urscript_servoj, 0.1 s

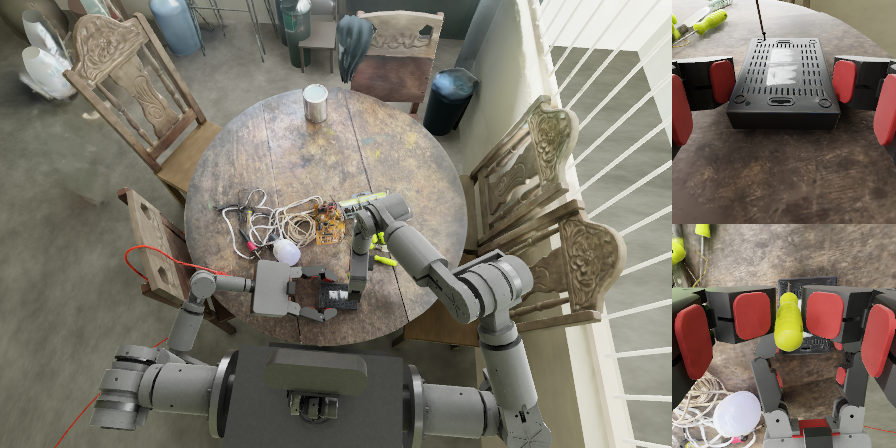R joints 33 112 111 55 -7 66 123, 364 -76 125, -1 0 -100, -100 1 1, 2. L joints -82 -91 107 -116 -56 81 66, 322 -8 25, 6 -91 -42, -100 -4 -6, 74. Camera 28 -24 1317, 40 2 -91, 8 -100 1
servoj([0.5824, 1.9626, 1.9346, 0.9659, -0.1170, 1.1475, 2.1410]) # right
rq_move(250) # right
servoj([-1.4335, -1.5941, 1.8688, -2.0167, -0.9816, 1.4098, 1.1454]) # left
rq_move(76) # left

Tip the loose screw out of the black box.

servoj([0.5895, 1.9572, 1.9376, 0.9833, -0.1152, 1.1323, 2.1438]) # right
rq_move(255) # right
servoj([-1.4286, -1.5919, 1.8674, -2.0155, -0.9801, 1.4062, 1.1561]) # left
rq_move(105) # left
